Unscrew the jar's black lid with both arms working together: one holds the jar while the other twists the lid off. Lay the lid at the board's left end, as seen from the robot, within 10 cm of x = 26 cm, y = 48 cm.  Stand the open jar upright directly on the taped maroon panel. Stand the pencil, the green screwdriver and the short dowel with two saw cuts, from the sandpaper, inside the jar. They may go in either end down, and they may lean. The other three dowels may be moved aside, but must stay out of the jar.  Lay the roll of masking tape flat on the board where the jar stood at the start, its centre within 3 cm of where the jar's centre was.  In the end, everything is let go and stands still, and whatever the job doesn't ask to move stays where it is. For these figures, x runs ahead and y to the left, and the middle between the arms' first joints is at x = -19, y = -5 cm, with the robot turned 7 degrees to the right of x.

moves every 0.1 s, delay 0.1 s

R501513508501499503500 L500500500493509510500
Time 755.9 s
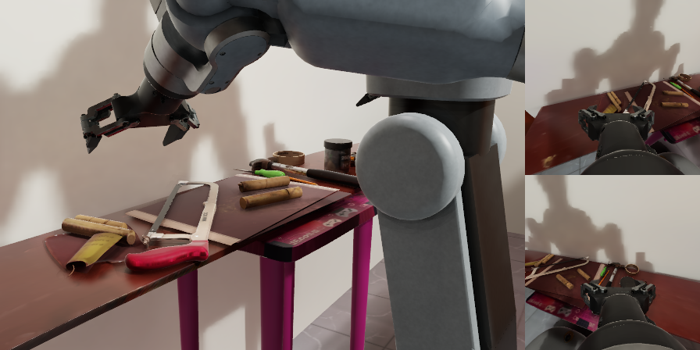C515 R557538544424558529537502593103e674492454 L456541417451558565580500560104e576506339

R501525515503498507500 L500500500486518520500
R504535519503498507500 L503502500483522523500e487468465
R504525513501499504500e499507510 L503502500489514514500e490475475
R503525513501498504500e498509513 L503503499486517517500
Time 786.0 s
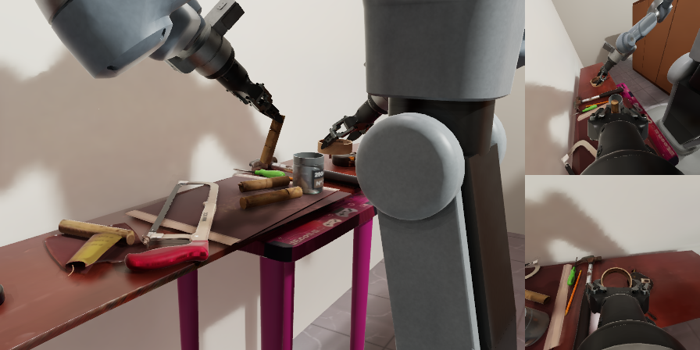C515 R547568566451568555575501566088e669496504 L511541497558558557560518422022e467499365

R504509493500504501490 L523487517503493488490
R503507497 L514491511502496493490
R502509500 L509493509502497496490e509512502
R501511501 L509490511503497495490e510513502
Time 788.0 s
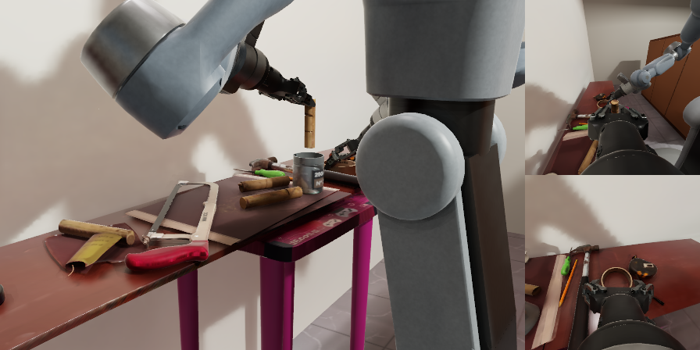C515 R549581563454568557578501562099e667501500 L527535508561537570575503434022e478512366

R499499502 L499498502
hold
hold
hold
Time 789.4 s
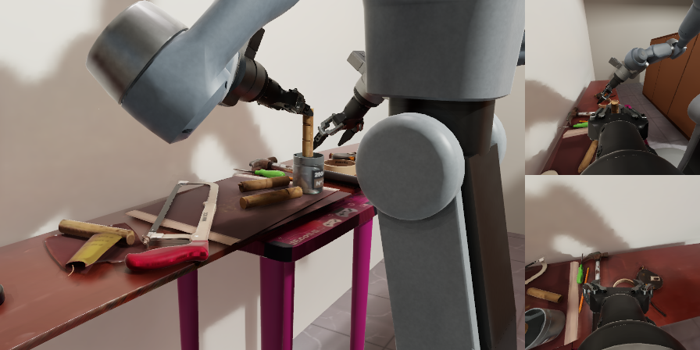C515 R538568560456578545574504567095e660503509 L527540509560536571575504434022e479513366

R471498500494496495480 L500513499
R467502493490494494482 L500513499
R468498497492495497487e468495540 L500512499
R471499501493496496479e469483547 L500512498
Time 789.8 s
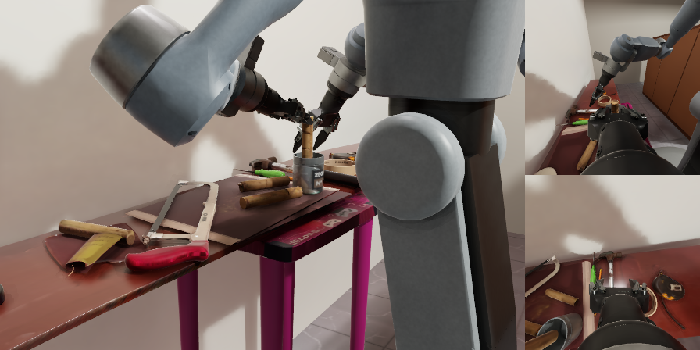C515 R525568557458585531570508571074e646506524 L526544508560536571575504434022e480514366

R468502497491495495482 L500513498
R471499501493496496487 L501513498e507505498
R475500500494497496486e468479535 L501512498e507505499
R476501498493496495489e467475534 L501511498
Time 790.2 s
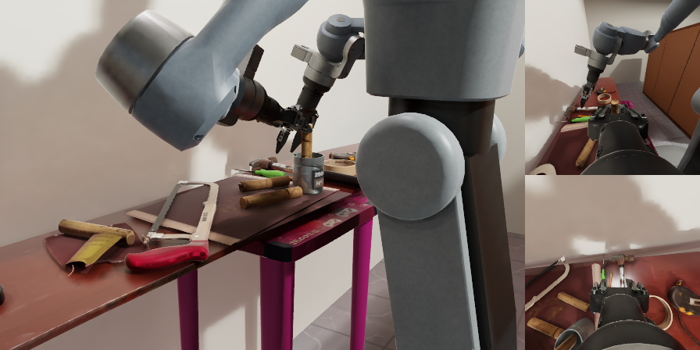C515 R514568554462591518566513574054e633500539 L526548508560537571575504434022e481515365

R484499503497497497492 L500508498
R486499503497498498478 L501510498
R485502496495498497480e479484517 L501512497
R483500499496498498485 L501514497
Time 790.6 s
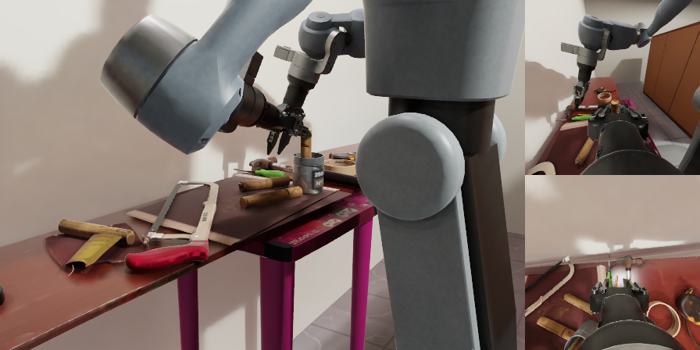C515 R507569553467594509563515576034e623493548 L526551508560536571576504435022e482516365

R486500500497498498500 L501511498
R490501497497498499500e485485511 L502509498
R491500499498499499500 L502508498
R494501501498499499500 L502507498
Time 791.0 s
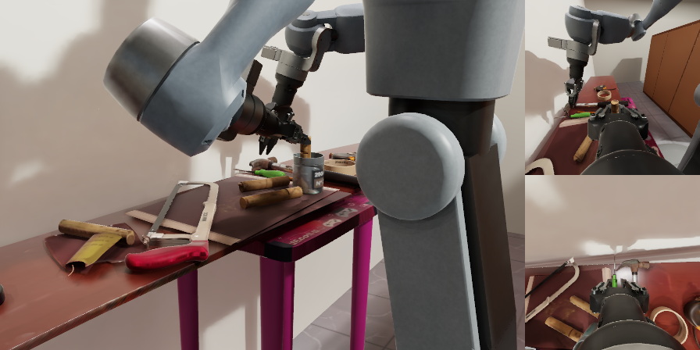C515 R502568552468595504562517577025e616488553 L525555508560536571576504435022e483516365

R493501499 L501507498
R494501498498499499500 L501507498
R494501496e488485509 L502507498
R494500499499499499500e489484509 L502506498
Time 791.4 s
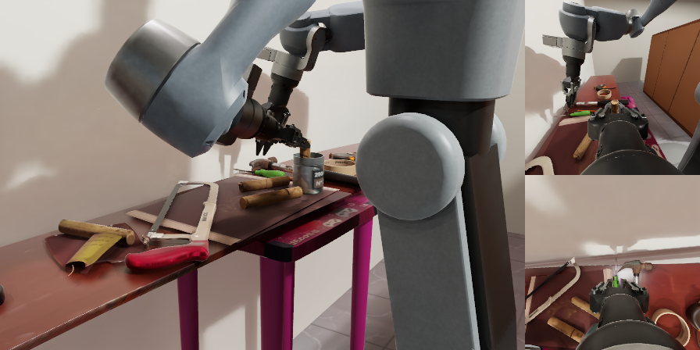C515 R500569552470595501561518577025e612485554 L525556508560536571576504435022e483516365

R497500501 L502504498500500499521
L502503498500500499521
R499500498 L502502498499500500518
R499500497 L501502499499500500507
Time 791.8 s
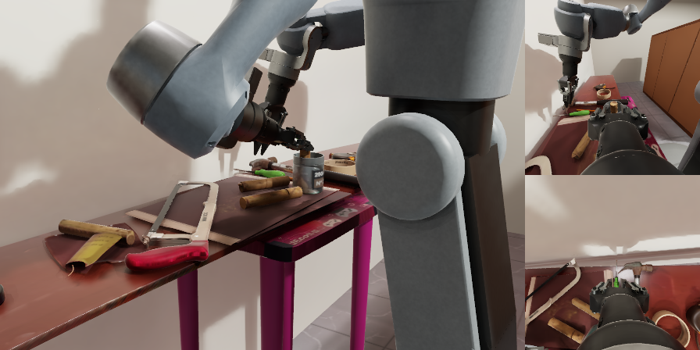C515 R499569553471596501561518577025e610481556 L526557507560536571576503435038e484517365

R499500497
R499500498
hold
hold
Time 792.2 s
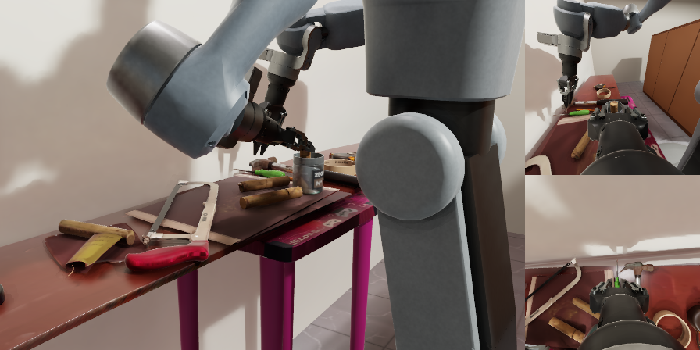C515 R499569552470596501561518577025e610482556 L526557507560536571576503435041e484517365

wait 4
R500514499
R499528498
R501531497
R502524499e493496503
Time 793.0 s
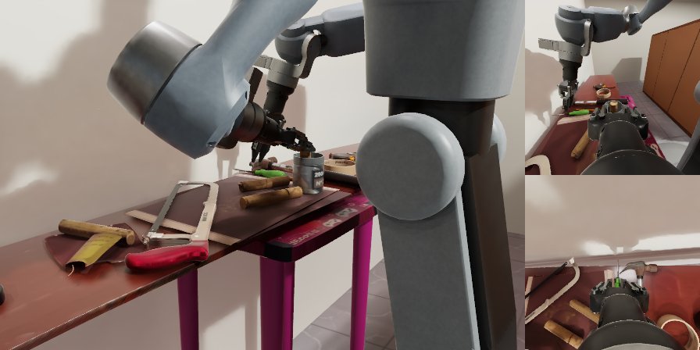C515 R498575551470595501560518578025e609483556 L526558507560536571576503435041e484517365

R501515501e493489505
R501510504
R500504504500501500476
R500502502500501500476
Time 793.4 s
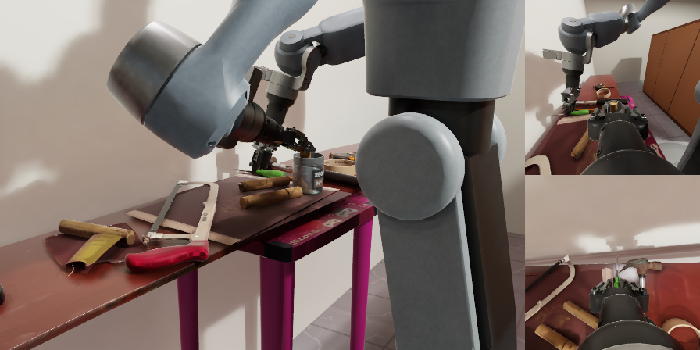C515 R498580551471596500561518577020e607482556 L526558507560536571576503435041e484517365

R500501501500500500485
R501501501500500500491
R501500501500500500491
R500500501500500500491
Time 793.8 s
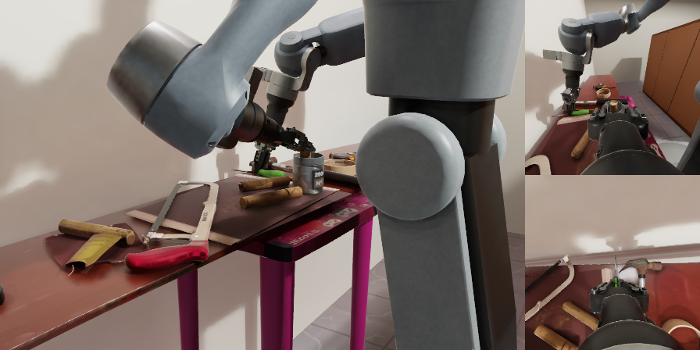C515 R498581551471596500561518577011e607481557 L526558507560536571576503435041e484516365

R499486498 L496497496
R499471495501500502491 L492495491
R496469496502500503491e505480506 L491494491
R501473492505499507491e517479504 L493494492
R505474488509497512491 L493493492
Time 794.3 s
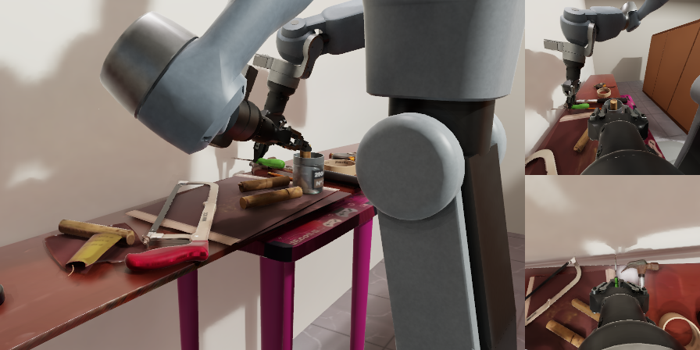C515 R497572550467594503561519577011e610477558 L523557504560537571576503435041e483515362

R510474482510496514491 L491494491
R510476476509496515491 L492493491
R510476477509496515491 L492493491
R511477478509496514491 L492493491
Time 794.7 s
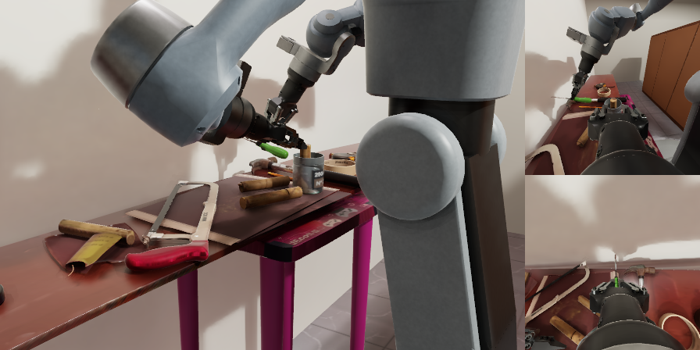C515 R500561546448584514554519582011e623472556 L521555501560537571576503435041e482512359

R511477478509496514491 L492493491
R511478478509496514491 L492494491
R511478479509497514491 L492494492
R511478479509497514491 L492494491
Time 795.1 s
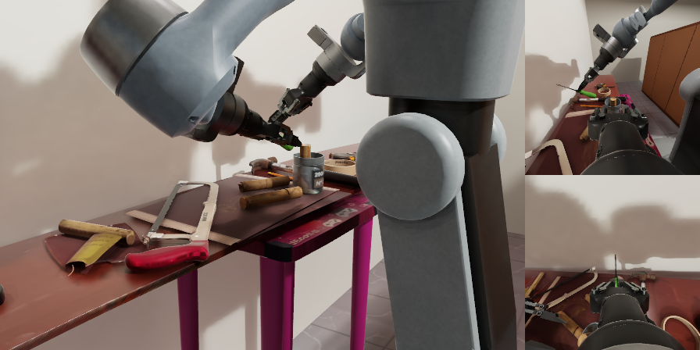C515 R503550540430567523545518587011e635468553 L517553497560537571576503435041e481510356

R513481478509497514491 L492493491
R515483477509497514491 L492493491e502496492
R518488477508497513491 L492493491e502497492
R519491477508497513491 L492494491
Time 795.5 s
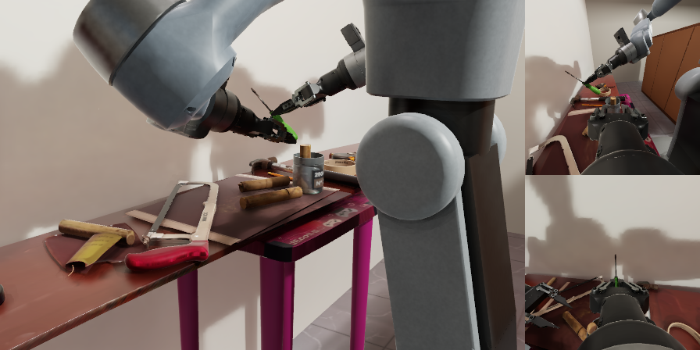C515 R508541532415546527537515592011e641466550 L515551494560537571576503435041e481508353

R521495477508498512491 L492494491
R521499478507499510491e507512492 L493494492
R513502486504499505491e506510494 L495495495
R511502489503500504491 L493494493
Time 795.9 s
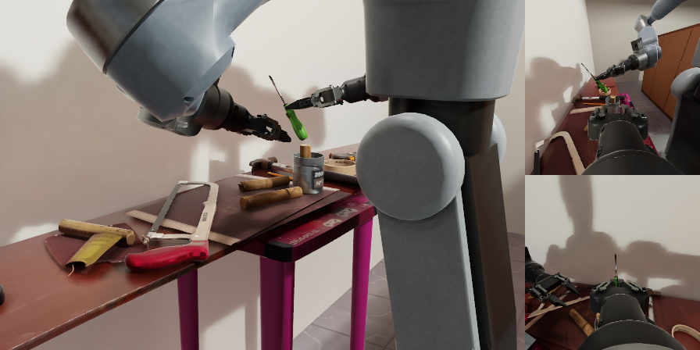C515 R515538523408528528532511594011e644469548 L512549491560537571576503435041e481505350

R510497490504499507491 L492493491
R510503489502499504491 L492494492
R509503493503500503491 L495494493
R507499492503500504491 L495495493
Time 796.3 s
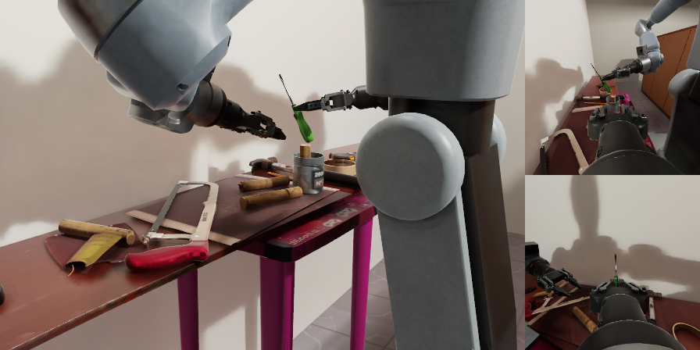C515 R519537520406519528530509595011e645471547 L509548488560537571576503435041e480503348

R507502493502500503491 L495496494
R506501495502500502491 L496496495
R505501496501500502491 L496496496
R504501496501500502491 L496496496
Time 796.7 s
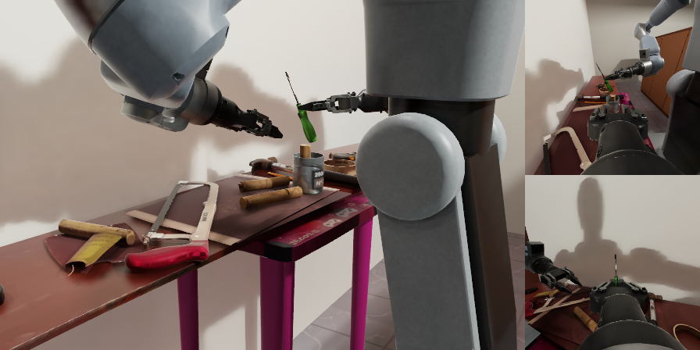C515 R521536517405513528529507595011e645474546 L508547486560537571576503435041e480501346

R504501496502499502491e505505495 L497496496
R504500496501499502491e506505494 L497496496
R504501498 L498497497
R502500499 L499498499
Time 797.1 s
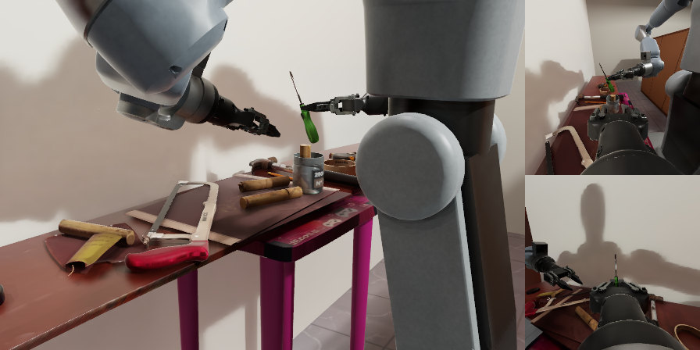C515 R522536515404510527528506596011e646476545 L506546484560537571576503435041e480500345

L500498499
L500498499
L500498499
L499498500
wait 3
R498515500501501500491
R497528499
R497526499
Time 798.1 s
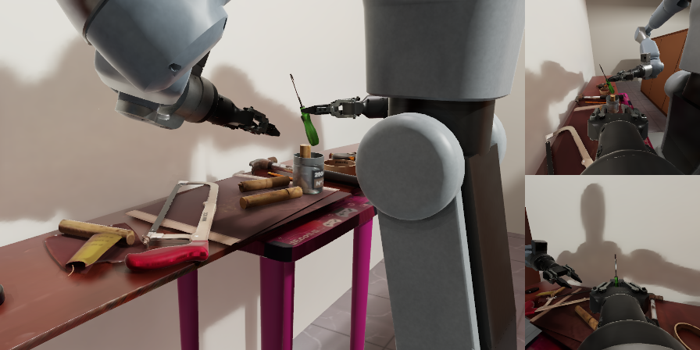C515 R522539515404509528529506596011e646478544 L506546484560537571576503435041e480500345

R501522500
R502521499
R502522499e502515491
R501518499e504513491
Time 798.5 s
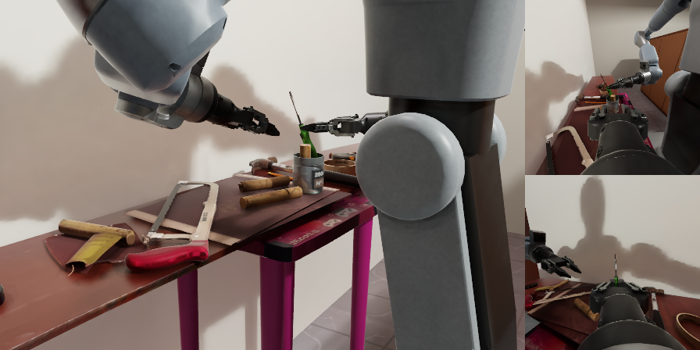C515 R522547515405510528529506596011e644484543 L506545484560537571576503435042e480500345

R501514499
R501511499
R500508499
R500507499
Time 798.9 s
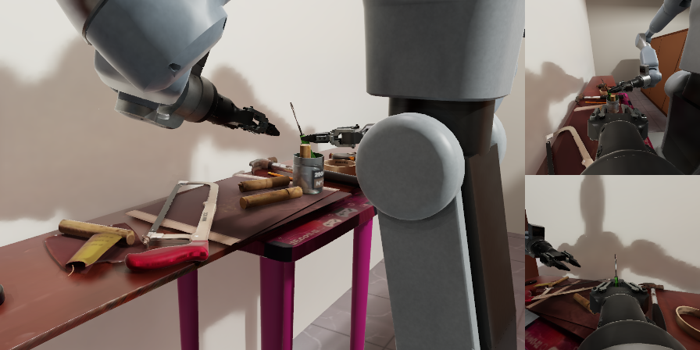C515 R523553515405510529529506595011e644488540 L506545484560537571576503435042e480500345

R500507498
R500508498
R500508498e504507493
R500505498e505505492
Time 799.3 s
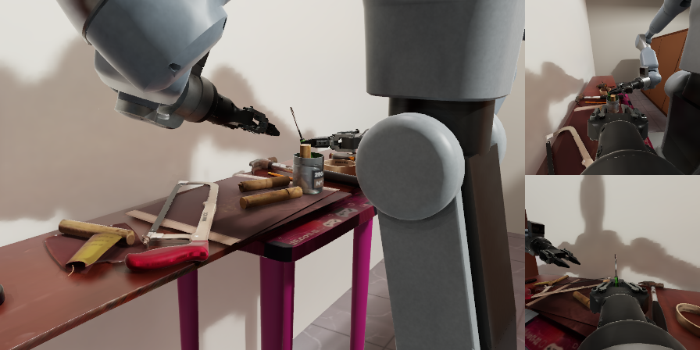C515 R523555515405510529529506596011e644489540 L506545484560537571576503435042e480500345

R500503499500500500514
R499501499500500501507
R499501499500499501505
hold
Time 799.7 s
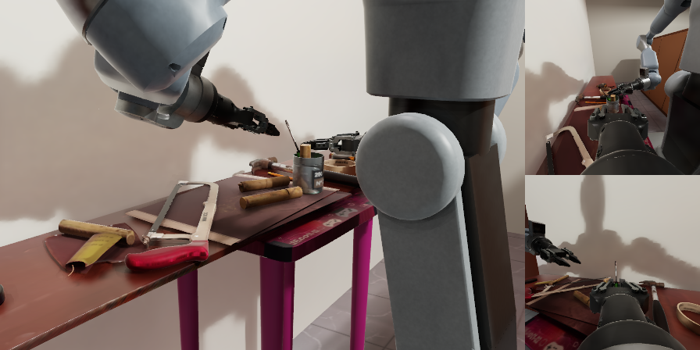C515 R523556515405509528529506596018e645491538 L506545484560537571576503435042e480500345

hold
hold
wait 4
R509495497498501497500
R518490494496502494500
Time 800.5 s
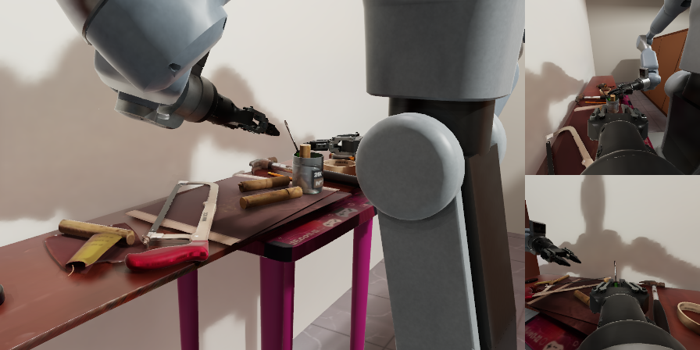C515 R523556515404510528529506596017e646489538 L506545484560537571576503435042e480500345

R522486493494503492500
R521486494493504491500
R510492506491504489500
R499499516489505487500
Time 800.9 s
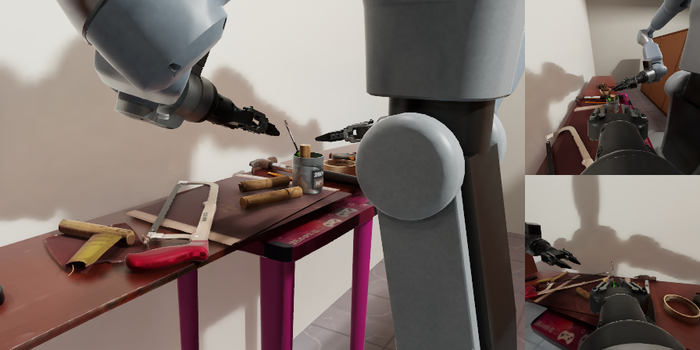C515 R531553514408525531534509594017e650479541 L506545484560537571576503435042e480500345

R490497524491505488500e504476505
R488497524491504488500e504479504
R489500525490505487500
R488500525490505487500
